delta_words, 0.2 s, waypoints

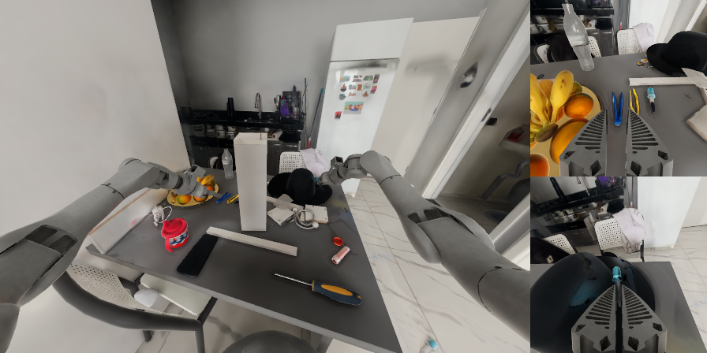R 332 451 790, -7 66 75, 98 19 -8, 11. L -263 466 686, 37 68 64, 87 0 -50, 45. Base. Camera 524, 0 46 89, 100 0 0

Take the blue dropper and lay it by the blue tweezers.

R right 7 up 4 near 9 tipaway 5 ccw 2 tipleft 2 close 11 L right 0 tipaway 0 open 2 B500500500
